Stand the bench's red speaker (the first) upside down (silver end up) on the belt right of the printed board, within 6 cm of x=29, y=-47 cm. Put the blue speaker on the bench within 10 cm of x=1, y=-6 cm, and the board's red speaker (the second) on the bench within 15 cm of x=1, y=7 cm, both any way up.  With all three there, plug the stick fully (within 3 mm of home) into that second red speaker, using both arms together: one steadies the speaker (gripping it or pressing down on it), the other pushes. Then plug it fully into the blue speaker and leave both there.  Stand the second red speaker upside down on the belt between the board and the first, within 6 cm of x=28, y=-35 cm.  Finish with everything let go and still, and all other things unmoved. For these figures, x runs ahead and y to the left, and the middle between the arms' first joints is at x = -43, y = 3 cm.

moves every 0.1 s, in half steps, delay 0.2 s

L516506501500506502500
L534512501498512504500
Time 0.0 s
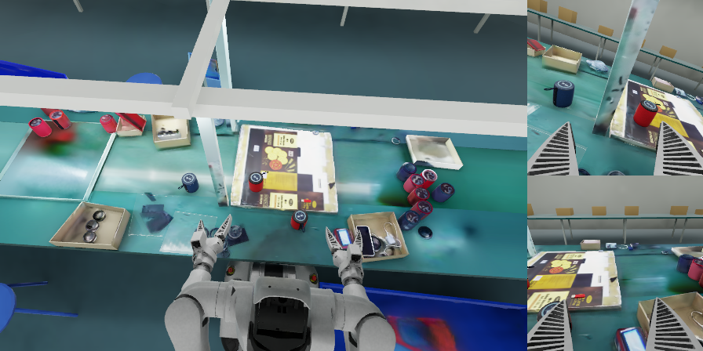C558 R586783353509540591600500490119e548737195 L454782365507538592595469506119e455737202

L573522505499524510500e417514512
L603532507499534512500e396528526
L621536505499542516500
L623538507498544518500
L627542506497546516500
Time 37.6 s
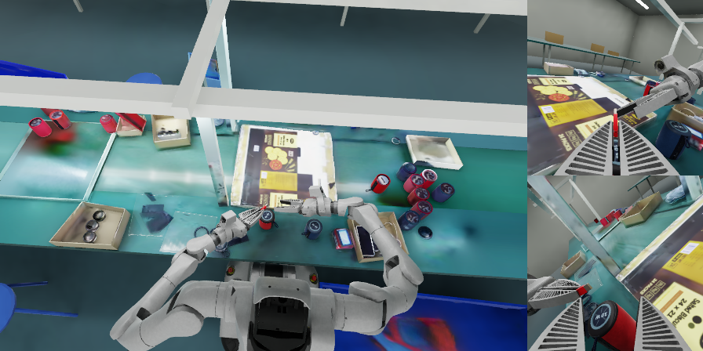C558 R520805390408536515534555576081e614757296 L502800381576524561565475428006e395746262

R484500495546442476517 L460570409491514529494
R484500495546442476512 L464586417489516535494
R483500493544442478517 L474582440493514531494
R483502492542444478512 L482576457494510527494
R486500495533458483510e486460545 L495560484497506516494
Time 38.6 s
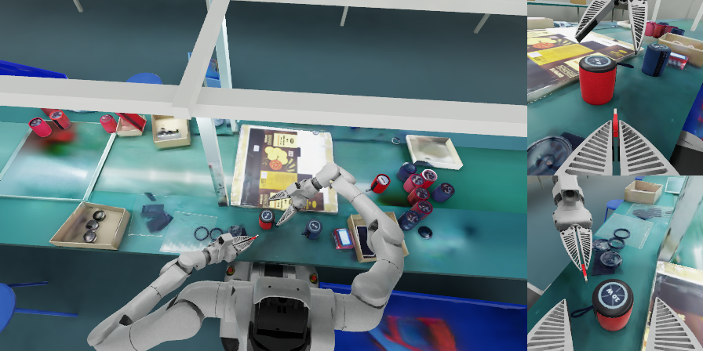C558 R515809383430567477469500595118e603744322 L492826357571553546560489420006e389733259

Re509486505 L496500504
R503494512 L496500502
R498498504 L496500502
R500506498
R502506498
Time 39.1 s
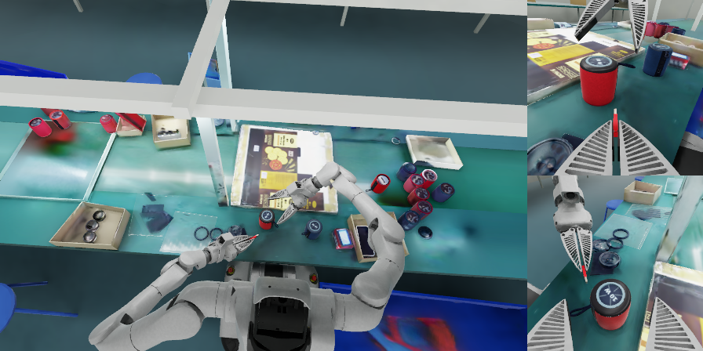C558 R515809384430568478469499595118e603743323 L492826358571552547560490420006e389734259

hold
hold
hold
hold
hold
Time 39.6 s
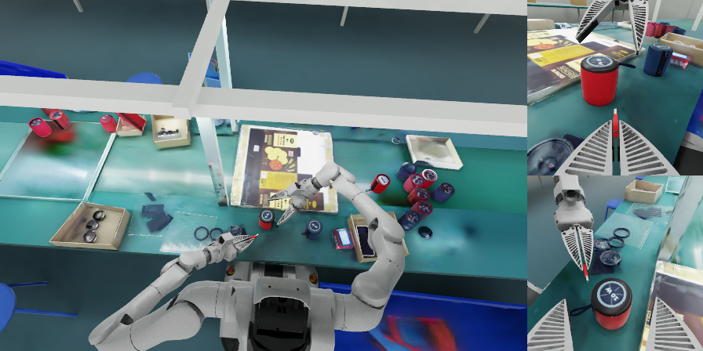C558 R515809384430568477469499595118e603743323 L492826358571552547560491420006e389734259

R494516499
R488532495
R477556488500500500495
R472576484498500498495e478516500
R472570482498500498490e478512504
R473546494502500500490
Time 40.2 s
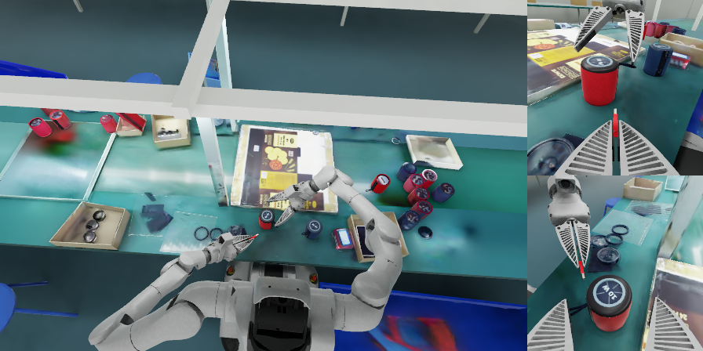C558 R513817383430568478469499595115e601745323 L492826358571552547560491420006e389734259

R480526498502500502490
R489524491498498500490
R495514494498498500490
R497508492500498500490e502494504
R499504492500498498490e508492503
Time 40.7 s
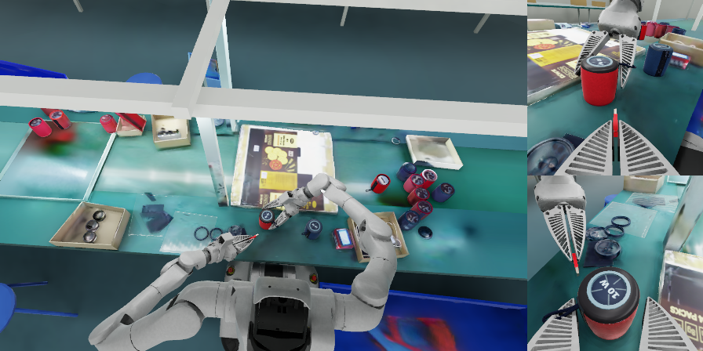C558 R508826382429568478470499595094e597748323 L492826358571552547560491420006e389734259

R500496502500500500490
R498496502500500500490
R498498500500500500490
R500502496500500500495
R502502496500500500495
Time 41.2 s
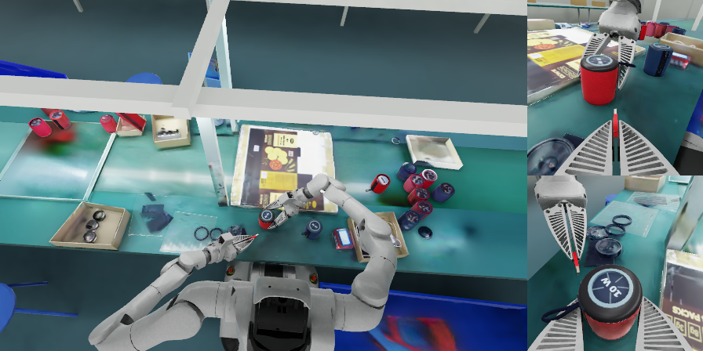C558 R508827382430568478469499595083e597747324 L492826358571552547560491420006e389734259

R502502498500500500495
R500502500500500500505
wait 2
R500496500
R500490500
R500488502500514500500
R498486504500526500500
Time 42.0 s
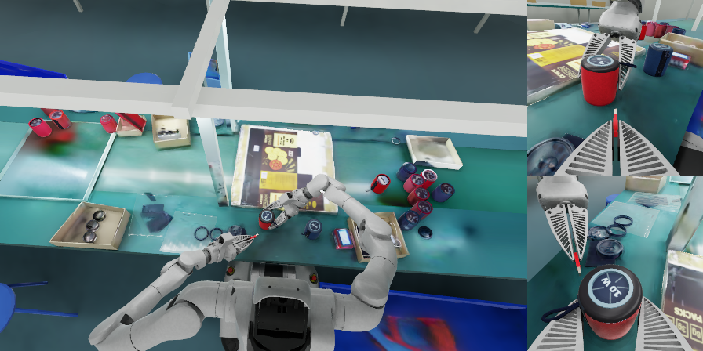C558 R508827381430568478469499595083e599747323 L492826358571552547560491420006e389734259

R504492500498538500500e584486450
R504496500498544500500e581488440
R510502495498546498500
R508500495498546498500
R505502491498546498500
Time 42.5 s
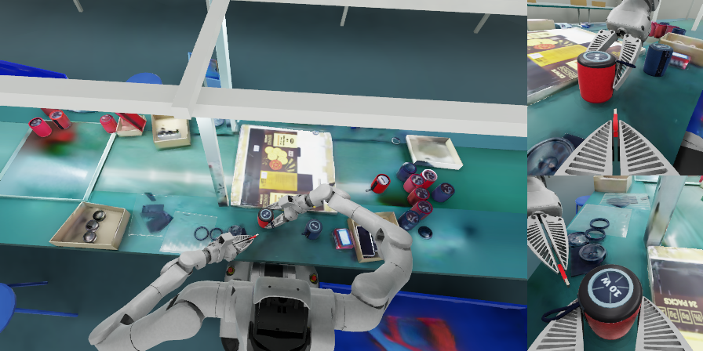C558 R507824383426567502501499600082e614745312 L492826358571552547560491420006e389734259

R503504492498546500500
R503506490498546500500
R503506490498544500500
R501504488498544500500
R499504490498544500500e492538455
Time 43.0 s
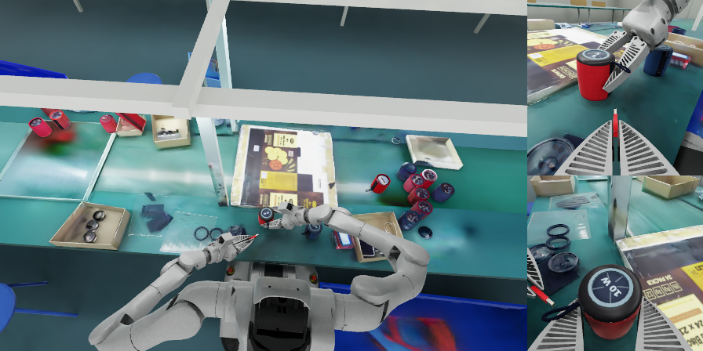C558 R507824384432568529538499592082e622746300 L492826358571552547560491420006e389734259

R497506488498536500500e485540463
R494518478496526500500
R492514483498512500514
R493506495
R501496494500500502521
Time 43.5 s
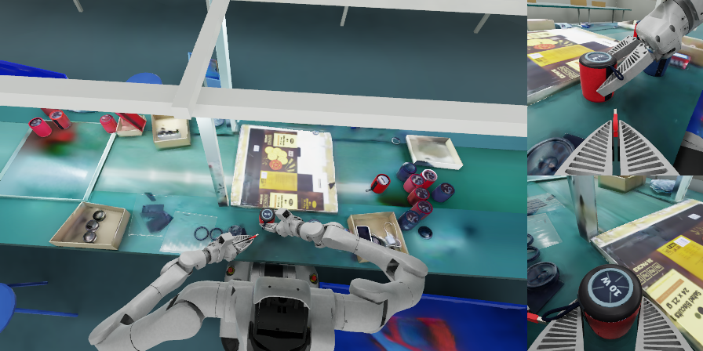C558 R508826383445568548565499576084e621752292 L492826358571552547560491420006e389734259

R509486491500502502513
R517476486500492502519
R521470484500484502514
R518476500502466500508
R509484513502450500500
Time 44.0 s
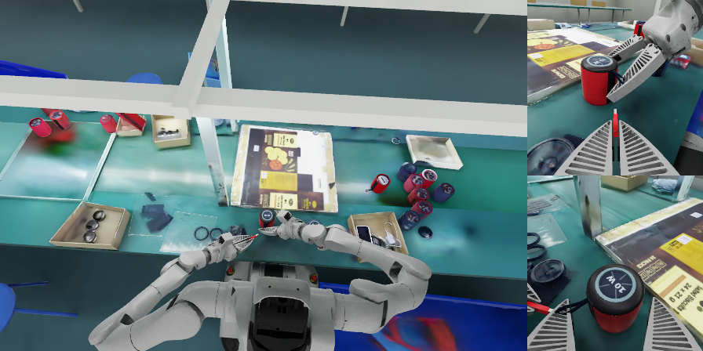C558 R510824379443568546563500578114e623751291 L492826358571552547560491420006e389734259

R510490523502446500500
R507488528502446502500
R502488526502444502500
R500486526504444502500e446510573
R498484524504446502500e435512576
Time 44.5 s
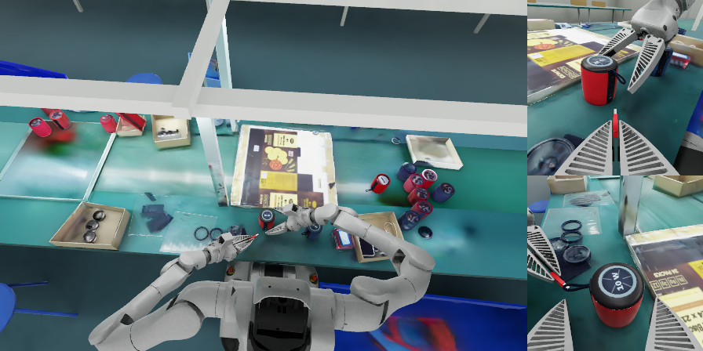C558 R512823379429568516523501597118e623745299 L492826358571552547560491420006e389734259

R495490516502450502500
R491492515502454502500
R489492515502458502500
R476506506502472502495
R464518499502484502495
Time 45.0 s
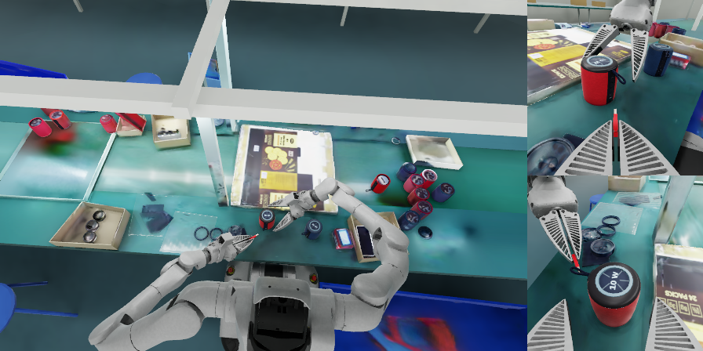C558 R514823382428568484479501598118e607747317 L492826358571552547560491420006e389734259

R469522491500492500490e473496517
R475518492500496500490e489492511
R487498507504500502490
R493492507502500502490
R498496502500500500490
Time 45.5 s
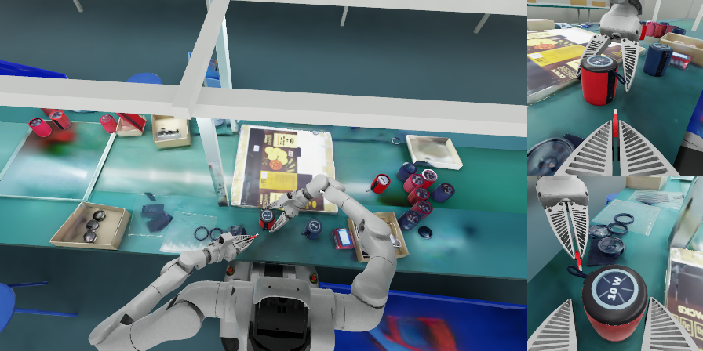C558 R508828381430568477469500595103e597747323 L492826358571552547560491420006e389734259

R500496502500500500490
R500496500500500500490
R500498500500500500490
R500498502500500500490
R500498502500500500495
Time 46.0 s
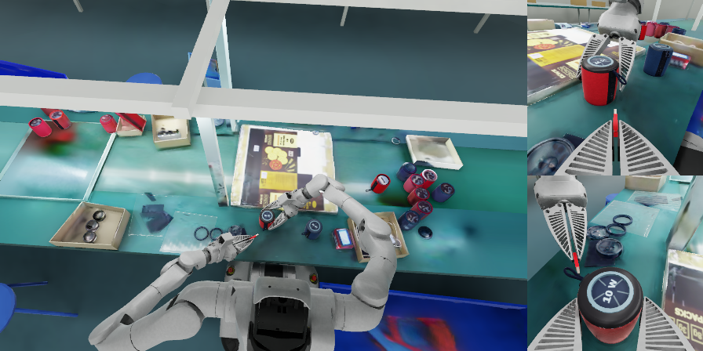C558 R507827381430568478469500595088e597747324 L492826358571552547560491420006e389734259

R500498500500500500495
R500498500500500500495
R500498500500500500505
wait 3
R500496500
R500490500500504500500
R500492500500518500500
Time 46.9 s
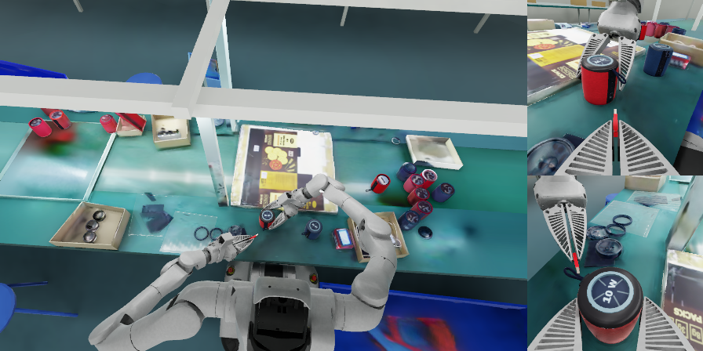C558 R507827381430568478469500595088e599747322 L492826358571552547560491420006e389734259

R502496504500532500500
R508502499500536500500
R508504497500536500500
R508508495498526500500
R508512495498514498500
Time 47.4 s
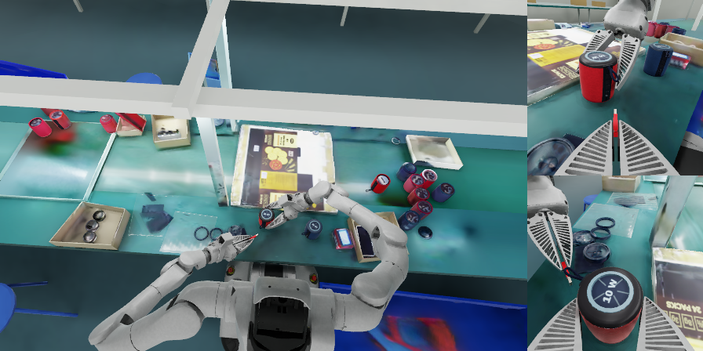C558 R506825383426568496493499600088e609746316 L492826358571552547560491420006e389734259

R504510500
R500506502
R498506502
R498506502
R498506502
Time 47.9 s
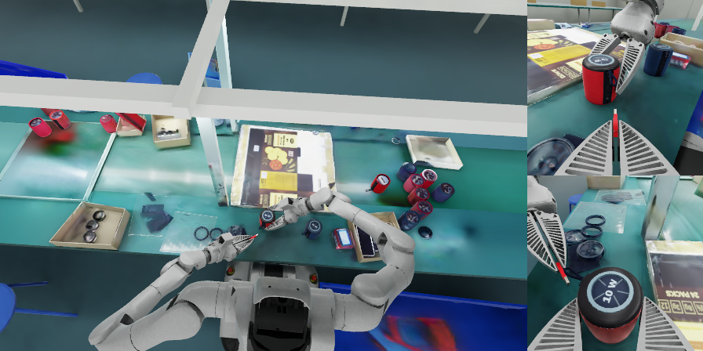C558 R508827381427568499499500600088e614746312 L492826358571552547560491420006e389734259

R500506504
R500504504
hold
hold
hold
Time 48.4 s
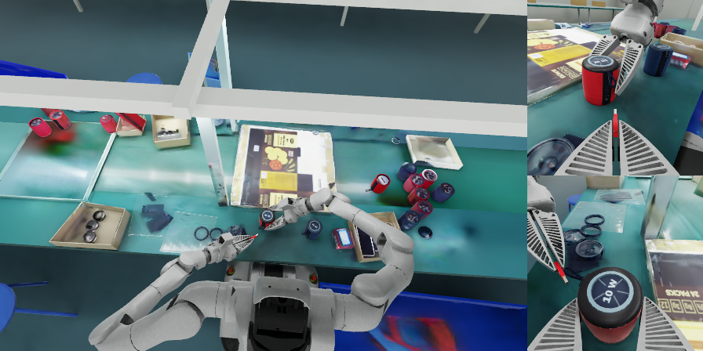C558 R507827382427568499499500600088e613746312 L492826358571552547560491420006e389734259

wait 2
L505502506
L509504509498500502494
L511506515498498504494
L518506518498498504494
L520506520496498502494
L520504522496496502494
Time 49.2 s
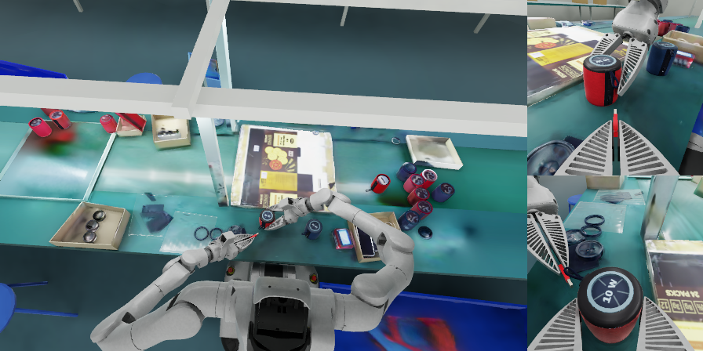C558 R507827382427568499499500600088e613747312 L493827360570554548561491421006e389736261

L518504522
L518502518
L512500517
L505502514
L505502510
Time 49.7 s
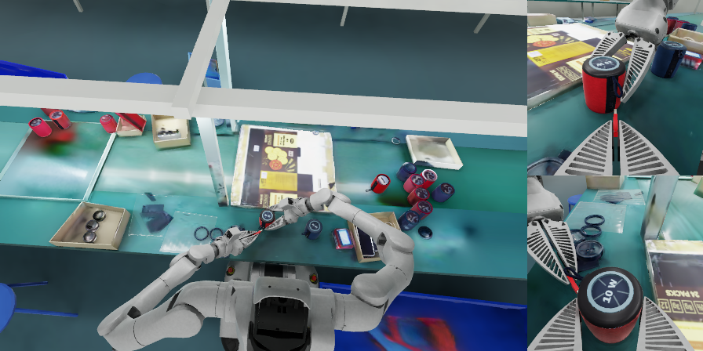C558 R507827382427568499499500600088e613747312 L497828365568555548562491422006e391739265

L505502506
L502502502
hold
L500504498
L500504498
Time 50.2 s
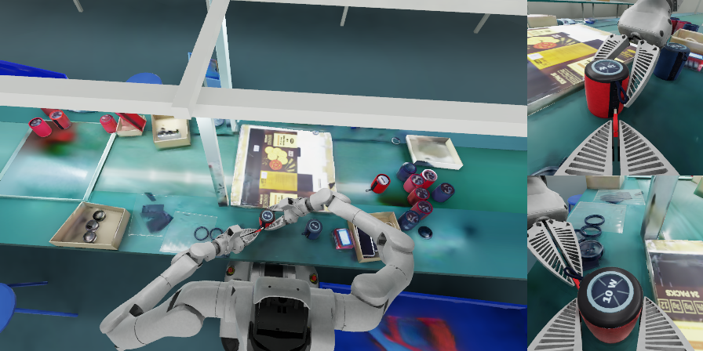C558 R507827382427568499499500600088e613747312 L498828367568555548562491422006e391741267

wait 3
L502502502
hold
L501500506
L501498506
L503498506
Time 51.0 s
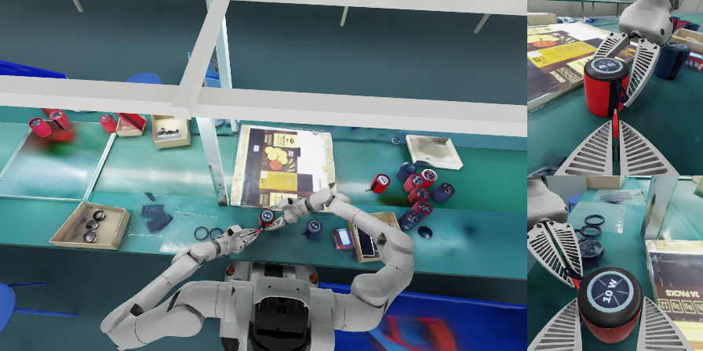C558 R507827382427568499499500600088e613747312 L498829367568555548562491422006e391741267

L504498504
L502496504
L500494502
L500494502
L500492502
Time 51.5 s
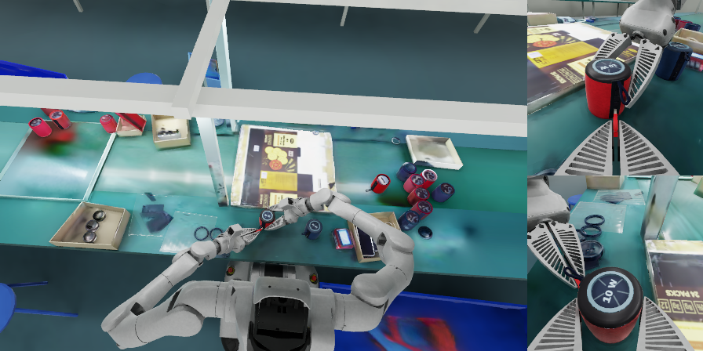C558 R507827382427568499499500600088e613747312 L499829368568556548563491423006e391741268

L500492502
L498494502
L496496502
L496496504
L498496502500496502494
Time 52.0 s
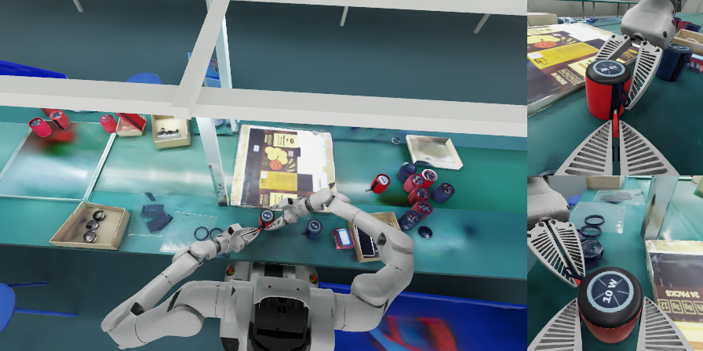C558 R507827382427568499499500600087e613747312 L498828368568556548563490423006e391741267

L500498502502490504494
L502498500502484504494
L506498497502478504494
L506498495503480506494
L504496496504486504494
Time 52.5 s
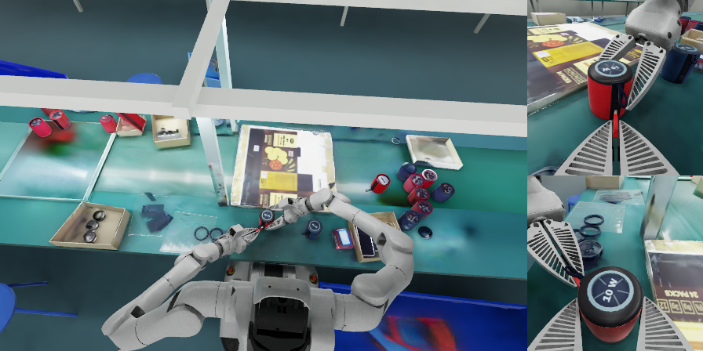C558 R507827382427568500499500600087e613747312 L499828368562557554569492428006e392743265

L502496498502494502494
hold
hold
hold
hold
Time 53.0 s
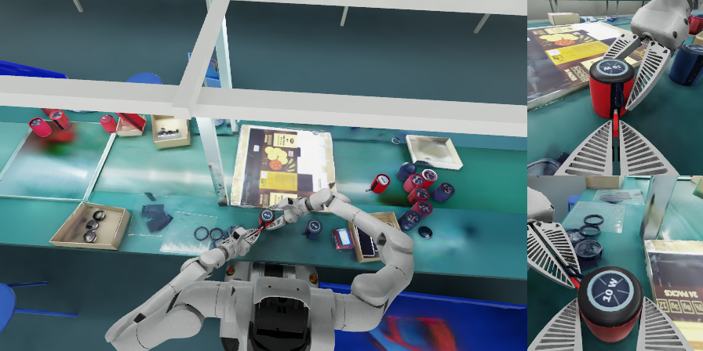C558 R507827382427568500499499600087e613747312 L499828368556558559575494434006e394746261

hold
L502498500502496500494
L504498500504492500494
L506500497506488499494
L506500497508484499494
L506500497510482499494
L508498497510482497494
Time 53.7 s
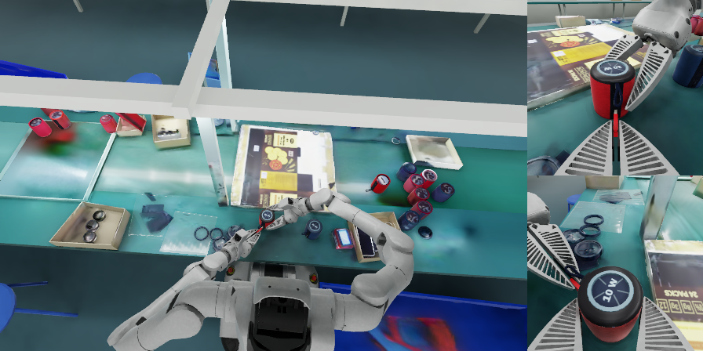C558 R507827382427568500499499600087e613747312 L499828368552556564579497439006e396748258

L506500497510484495494
L506500499512488495494
L506502499511490493494
L504502500513492493494
L504502502513492493494
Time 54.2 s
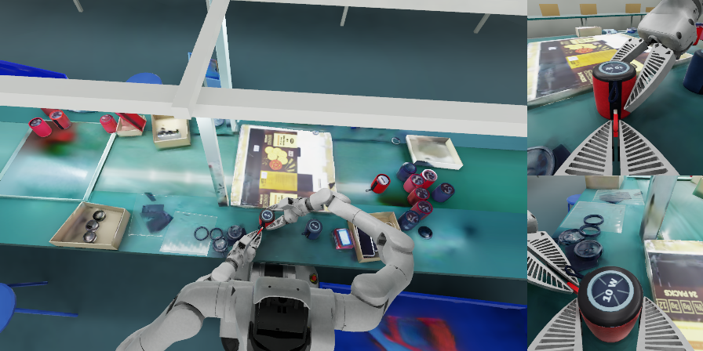C558 R507827382427568500499499600087e613747312 L500829367544548576587500450006e403753251

R500500496 L504502502513492493494
R498500496 L504502502511494493494
R498500496 L504502502510496495494
R498500496
R498500496
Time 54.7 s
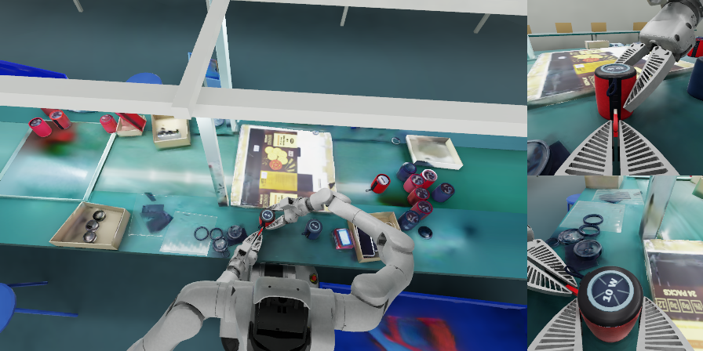C558 R508827383427568500499499600086e613747312 L501830367542539582589500454006e407756248

R498500496 L502496502
R498500496 L502496502
R498500496 L502496502
R497500494
R497500494
R498500496
R497500494
R497500494
R498500496
R498500496
R498500496
R498500496 L500498500
R498500496 L498498496
R500500496 L497496492
R500500496 L493496489500502500494
R498500496 L491498485
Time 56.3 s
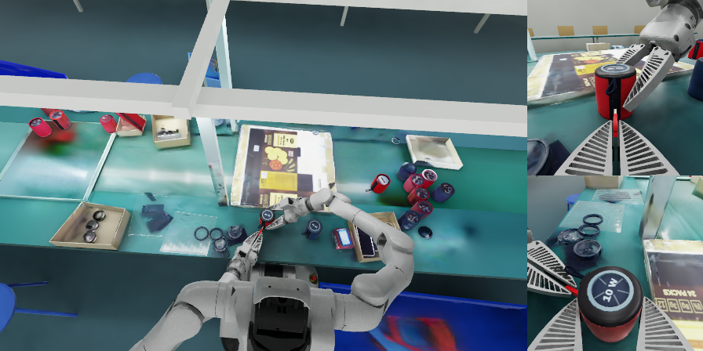C558 R508827383427568500500499600086e613747312 L501830366542537583589500455006e407757247

R498500496 L493498485
R500500496 L493498485496504500494
L491496485494508501494
L488498481490518503494
L486498479484528503494
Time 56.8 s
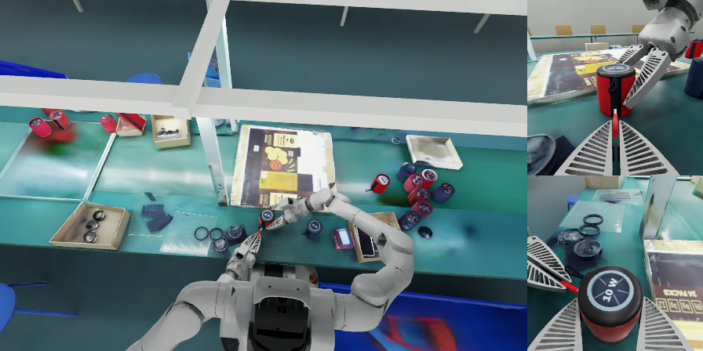C558 R508827383427568500499499600086e613747312 L499829364544538581588500453006e404753247

L486496477482532506494
L488496475483532508494
L487498473482532506494
L487498473482534506494
L488502477484526505494
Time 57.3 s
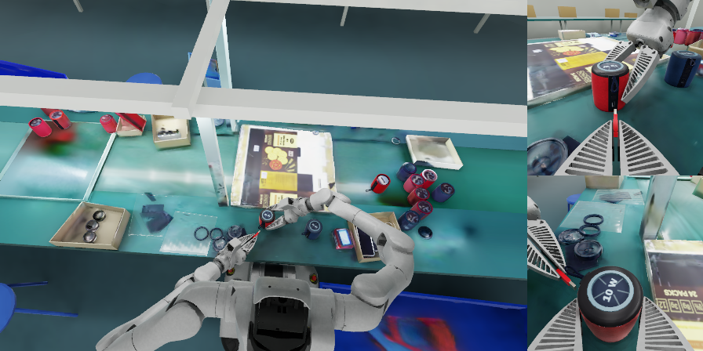C558 R508827382427568500499499600086e613747312 L495826361559549564575496434006e392739255

L488504483488520505494
L493506489494510503494
L493508495
L498506496
L498504498
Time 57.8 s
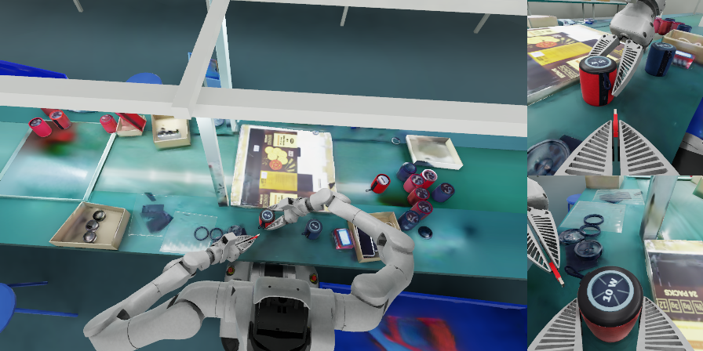C558 R507827382427568500499499600086e613747312 L493825358568555549563491423006e387729263

L498504498
L498504498
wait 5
L505502506
L507504511
L506502526
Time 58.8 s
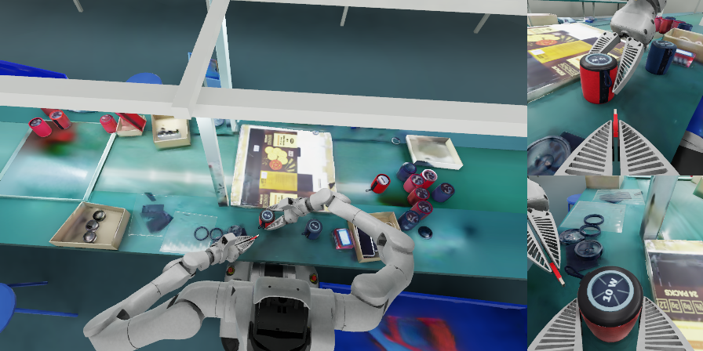C558 R507827382427568500499499600086e613747312 L493826357568556548563491423006e387730264

L507506531500502502494
L507506535
L507506537502502500494
L507504533
L507502533
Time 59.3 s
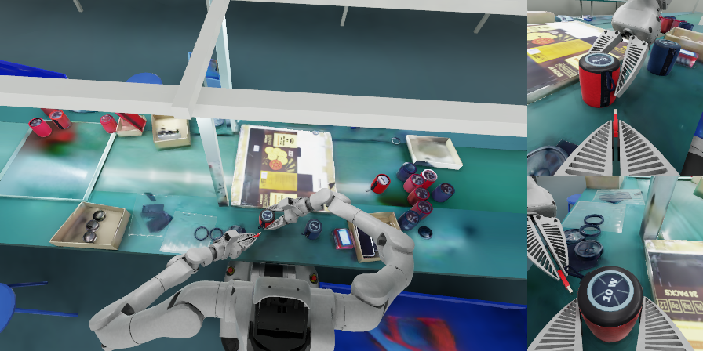C558 R507827382427568500499499600086e613747312 L496828361568556547562490422006e388733268

L506500526
L504498522
L501498516
L501500512
L501500506
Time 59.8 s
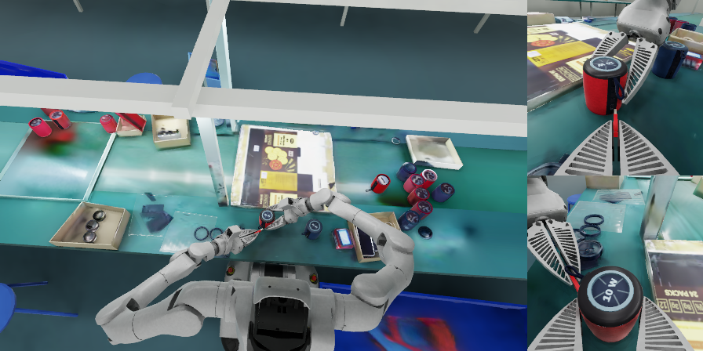C558 R507827382427568500499499600086e613747312 L497829367569555547561490422006e389737271

hold
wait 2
L500500504
L501498506
L503500506
L505500506
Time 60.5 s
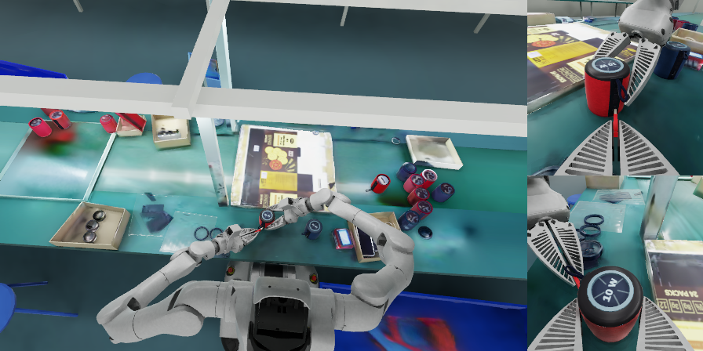C558 R507827382427568500499499600086e613747312 L498829368569555547561491422006e389737272

L503500506
L501498506
L500498504
L500496504
L500494504
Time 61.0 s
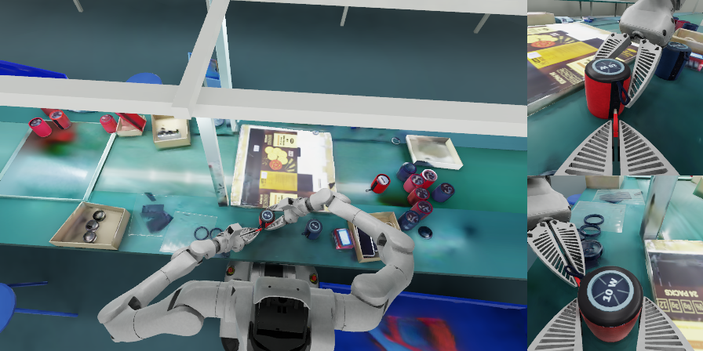C558 R508827382427568500499499600086e613747312 L498829368569556547561490422006e390738273

L500492504
L498492504
L499492506
L497494506
L497496506
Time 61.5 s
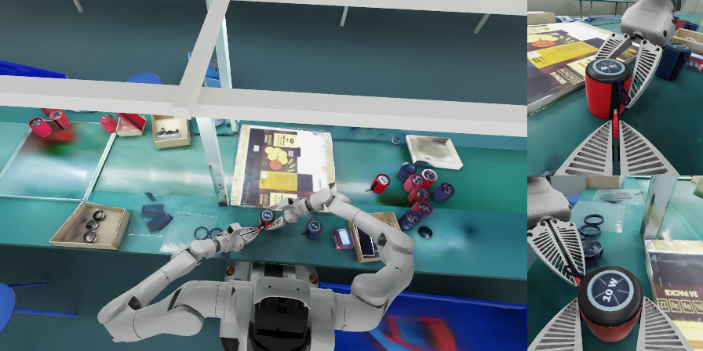C558 R508827382427568500499499600086e613747312 L498828369569556547561490422006e389738273

L498496504502498502494
L500496504502492502494
L502496502504484504494
L504498500505478506494
L504498500504480504494
